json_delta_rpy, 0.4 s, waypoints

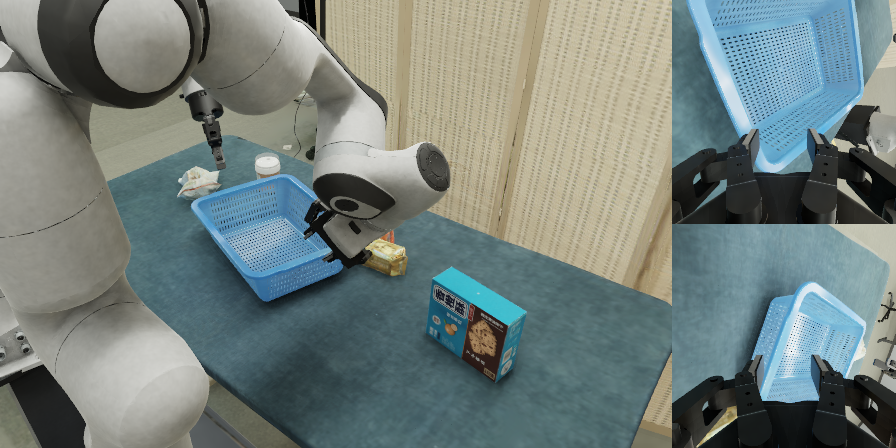R 425 -118 187, 0 68 -73, -20 72 67, 45. L 495 295 186, -25 -61 -75, -42 -63 66, 45. Camera -112 -692 754, 59 59 -55, 70 -71 0

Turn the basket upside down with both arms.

{"right": {"position": {"x": 28.9, "y": 38.2, "z": -38.9}, "rotation": {"roll": 8.2, "pitch": 9.3, "yaw": -19.8}, "grip": 0.53}, "left": {"position": {"x": 45.7, "y": 11.2, "z": -37.7}, "rotation": {"roll": -6.8, "pitch": 10.4, "yaw": 14.5}}}
